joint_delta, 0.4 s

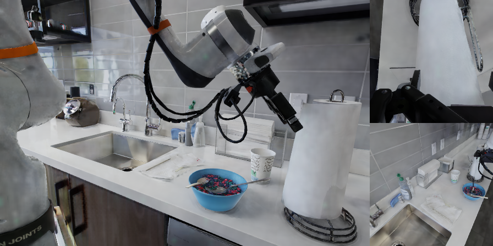R joints -42 -5 24 -136 -55 159 78, 569 -204 255, 41 -48 -77, 76 65 0, 88. Camera 20 -437 370, 62 76 -21, 78 -63 3

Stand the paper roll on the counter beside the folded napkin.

R493530494530492499490499
